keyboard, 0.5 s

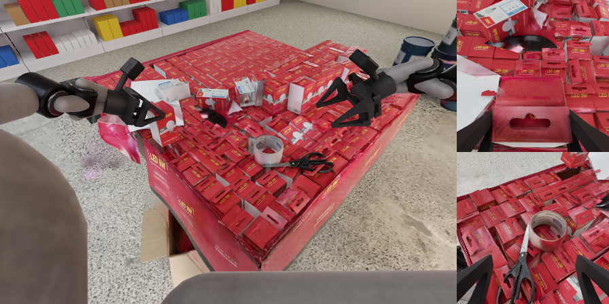R 231 325 431, -86 50 -15, -17 -1 99, 75. L -201 363 499, 63 59 51, 66 -6 -74, 59. Base. Camera 500, -1 73 69, 100 1 0

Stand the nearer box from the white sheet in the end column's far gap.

L> a3 f11 w1 q1 x2
